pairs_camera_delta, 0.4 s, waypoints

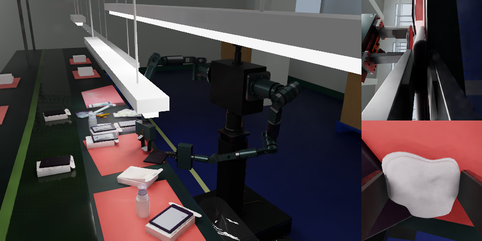R -211 163 2013, 0 94 34, -65 -26 72, 57. L -81 203 2002, -96 -10 27, 0 94 35, 8. Base. Camera 883, 0 -94 -34

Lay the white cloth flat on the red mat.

R: position x=-49 y=-8 z=+58 rotation rx=+0.3 ry=+0.1 rz=+0.2 grip=-4 | L: position x=+0 y=+0 z=+0 rotation rx=-0.1 ry=+0.0 rz=+0.0 grip=-8 | base forward=+0 left=+0 turn_left=-0.1
